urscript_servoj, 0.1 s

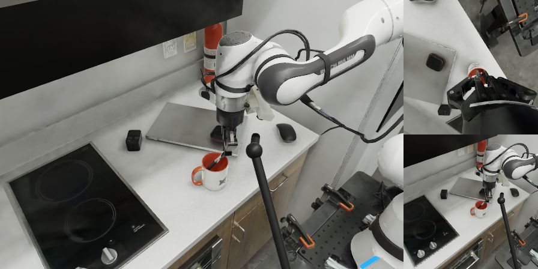R joints -71 57 94 -135 -61 109 5, 451 144 142, -2 0 -100, -82 57 2, 13. Camera 46 581 741, 57 -47 -67, -64 -77 0
servoj([-1.2426, 0.9910, 1.6474, -2.3534, -1.0734, 1.9065, 0.0828])
rq_move(214)

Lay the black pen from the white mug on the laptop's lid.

servoj([-1.3559, 0.9778, 1.7136, -2.4492, -1.0746, 1.9567, 0.2971])
rq_move(254)
